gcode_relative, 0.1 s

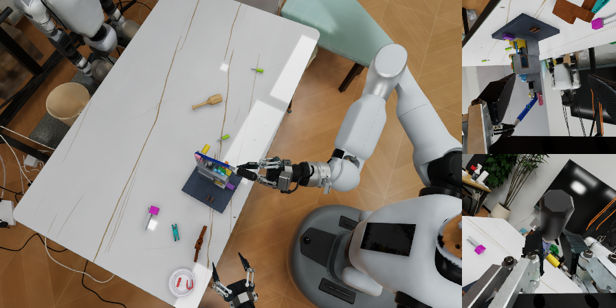R 515 2 303, 91 40 11, 25 -74 62, 23. L 452 235 160, 68 -61 -40, 71 69 15, 85. Camera 450 205 1100, 13 -28 -95, -91 -41 0

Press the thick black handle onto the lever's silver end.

T1 G91 G1 X1.7 Y-0.8 Z-0.8 A0.0 B0.0 C0.0 S0.0
T2 G91 G1 X0.0 Y0.0 Z0.0 A0.0 B0.0 C0.0 S84.6
